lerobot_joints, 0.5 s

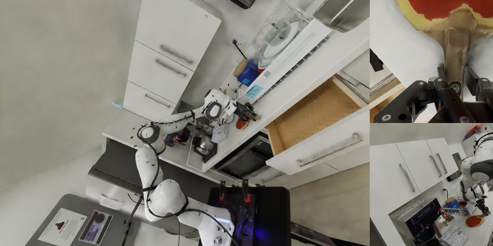R joints 29 53 -43 -104 49 137 69, 616 -123 13, 0 0 -100, 94 -35 0, 33. Camera -19 -764 544, 50 85 -16, 30 -34 -89
{"j1.pos": 29.0, "j2.pos": 52.8, "j3.pos": -43.1, "j4.pos": -104.4, "j5.pos": 49.3, "j6.pos": 136.7, "j7.pos": 68.5, "grip.pos": 38}

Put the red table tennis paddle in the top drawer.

{"j1.pos": 34.0, "j2.pos": 44.5, "j3.pos": -48.5, "j4.pos": -111.5, "j5.pos": 45.1, "j6.pos": 135.1, "j7.pos": 69.1, "grip.pos": 0}
